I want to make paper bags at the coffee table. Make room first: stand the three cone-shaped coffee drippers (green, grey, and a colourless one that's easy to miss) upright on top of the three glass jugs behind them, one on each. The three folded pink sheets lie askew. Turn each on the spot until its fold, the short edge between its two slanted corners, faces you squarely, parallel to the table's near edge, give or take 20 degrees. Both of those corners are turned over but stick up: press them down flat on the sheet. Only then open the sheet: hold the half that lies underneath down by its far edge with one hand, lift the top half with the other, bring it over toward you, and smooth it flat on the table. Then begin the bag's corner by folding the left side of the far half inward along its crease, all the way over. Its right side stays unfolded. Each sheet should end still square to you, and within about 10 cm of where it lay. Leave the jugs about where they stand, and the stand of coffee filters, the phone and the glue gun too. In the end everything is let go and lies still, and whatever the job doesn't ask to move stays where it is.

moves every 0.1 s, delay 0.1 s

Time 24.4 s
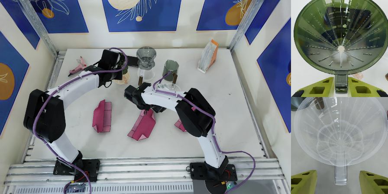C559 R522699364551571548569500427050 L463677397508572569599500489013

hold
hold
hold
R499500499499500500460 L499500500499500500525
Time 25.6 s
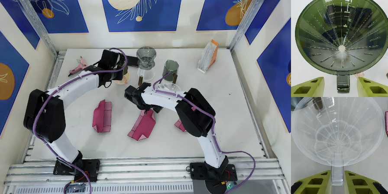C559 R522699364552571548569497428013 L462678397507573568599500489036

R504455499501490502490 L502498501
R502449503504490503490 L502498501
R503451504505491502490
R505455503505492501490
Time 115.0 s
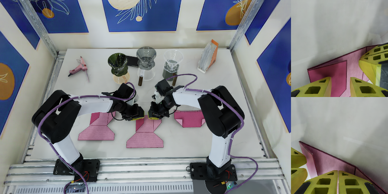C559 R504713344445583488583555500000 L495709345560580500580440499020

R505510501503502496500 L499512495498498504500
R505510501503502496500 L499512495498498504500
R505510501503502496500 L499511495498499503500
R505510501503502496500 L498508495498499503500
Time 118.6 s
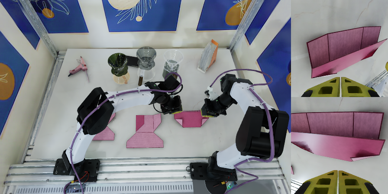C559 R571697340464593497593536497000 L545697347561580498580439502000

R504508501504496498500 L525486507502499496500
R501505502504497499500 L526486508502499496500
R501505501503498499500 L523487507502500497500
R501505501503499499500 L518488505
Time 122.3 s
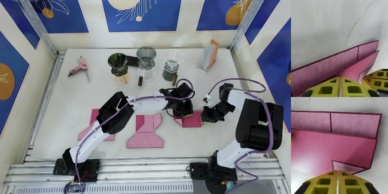C559 R573712339465594498594535501000 L560710349564577500577436502000

R501508503 L488500498
R501508502 L488478499
R501507502 L488474499
R500507501 L476476493501500507500
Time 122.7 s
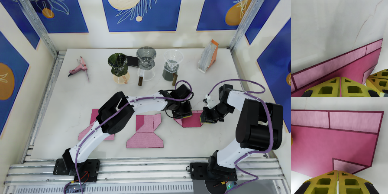C559 R573713339465594499594535501000 L559712348563578499578437502000

R500507502 L465478487501501514500
R500507501 L459481482501501520500
R500507501 L458483479502501524500
R500507502 L469486483502501522500
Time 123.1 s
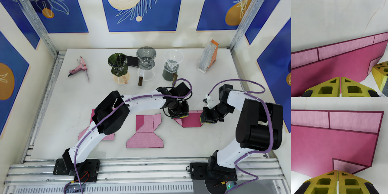C559 R573713339465594499594535501000 L551709346552585498585448505000

R500507502 L482485484503503519500
R500507501 L490499488502503514500
R500507501 L490522491501503512500
R500507501 L483544490499502512500
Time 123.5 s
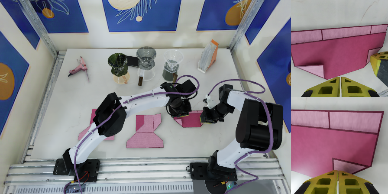C559 R573713339465594499594535501000 L550701344543590501590457503000

R500507501 L480550490499502511500
R501507501 L484537490500502508500
R500507501 L493522495501502504500
R500507501 L497513496502502501500
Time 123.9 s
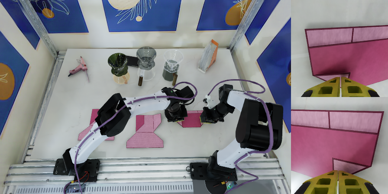C559 R573713339465594499594535501000 L545711341534594498594466505000

R500507501 L493513494502502501500
R499505496 L493499493502502502500
R498503491 L495480492502502502500
R498503491 L495479492501502503500
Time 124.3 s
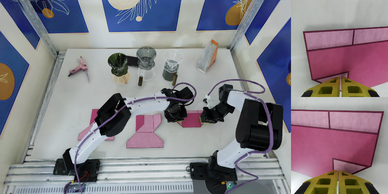C559 R573713339466594499594535502000 L545712341536593499593465504000

R498484491497500501500 L498464493499503500500
R497464488494499503500 L500454494497503497500
R496454492491499503500 L501455498493503494500
R497449502491498504500 L501461500490504493500
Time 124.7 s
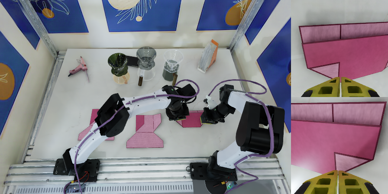C559 R573709337465594498594535501000 L547705341536593498593464504000

R491460507486497504500 L500470503486505490500
R484473505480496505500 L499480510484505488500
R478488506474496505500 L497494512483506489500
R477494506473496504500 L498502510483506490500
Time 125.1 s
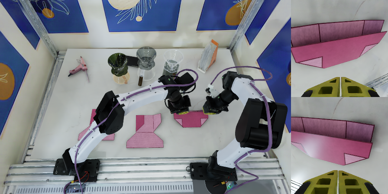C559 R572697345464593492593536502000 L549694345547587490588453507000

R480494506476498503500 L500506505485507491500
R486493500482500502500 L500506497488507494500
R490495496485501502500 L500506496491506495500
R492498496487501501500 L500506498493505496500
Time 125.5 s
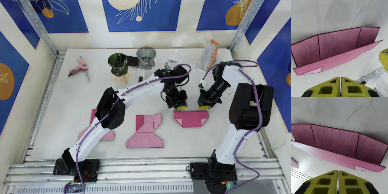C559 R568697350463590476593538499000 L549695350554582480584447511000

R493501500489501501500 L498507501494505496500
R492502501490500501500 L498509504494504497500
R493502500490500501500 L497509505495504497500
R493501501491500501500 L497508504495503497500
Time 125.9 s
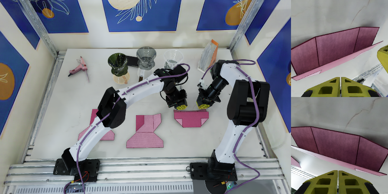C559 R567699352463589472593538497000 L549696351556580476583445511000

R493501500491500501500 L496508502495504498500
R493501499491500501500 L497507501495504498500
R494500497492500501500 L498507500495503498500
R494499495492501501500 L496506497495503499500
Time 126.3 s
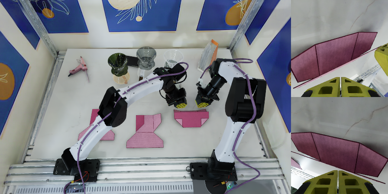C559 R567700354463588470593538497000 L550697354557578475582443511000

R494498493492501501500 L496505495496503499500
R494497493493501501500 L496505495496503499500
R494497493493500502500 L496505495496503500500
R494497493493500502500 L496505496496503500500
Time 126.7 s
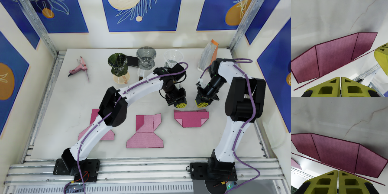C559 R566700354463588469593537496000 L550697354558577474581443511000

R495498494494500501500 L496506496497502500500
R496498495495500501500 L497504498
R497498497497501501500 L498502498
R498498499 L498502498
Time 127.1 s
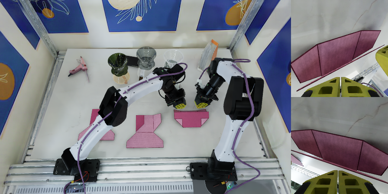C559 R565700353463586465593537495000 L549698353558576471581443511000

L499501498
L500500500
L501497501
L501497501
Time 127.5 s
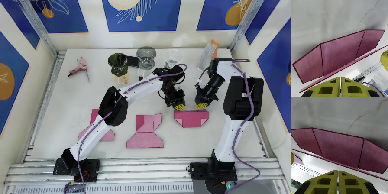C559 R565699352463586464593537494000 L548699352557577470582444512000

L501497501
L501497501
L501497501
L501497501
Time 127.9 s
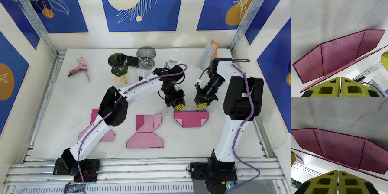C559 R565699352462585464592538494000 L548700352557577470582444512000

L501496501
L501496501
L501496501
L502495502
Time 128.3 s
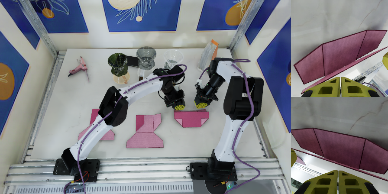C559 R565699352462585464592538494000 L548700352556577470582444512000

L502494502
L502494502
L502494502
R500514505 L502497504501500500500
R500528509 L502501506
R500538509 L503505509502500501500
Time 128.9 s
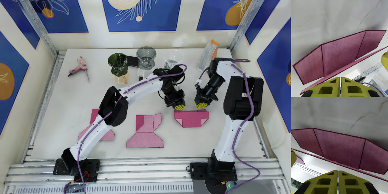C559 R565700353462585463592538494000 L549699353558576471581443511000

R500543507 L501517509501501503500
R499538500 L497528506499501505500
R499534495 L493539502496500508500
R499523496 L490545497494500510500
